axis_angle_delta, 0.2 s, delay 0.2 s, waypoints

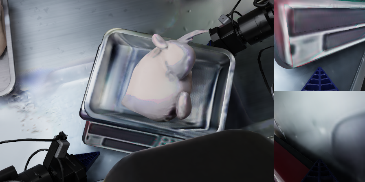R 427 -257 25, 5 72 -69, -44 -60 -66, 0. L 207 117 25, 30 -78 -55, -71 -57 42, 0. Camera 140 15 767, 29 -7 -95, -23 -97 0

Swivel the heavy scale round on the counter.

right position: -0.3 0.0 -0.3; rotation: 0.55 0.68 -0.48 1.4
left position: 0.4 -0.3 -0.2; rotation: -0.56 -0.46 -0.69 0.3
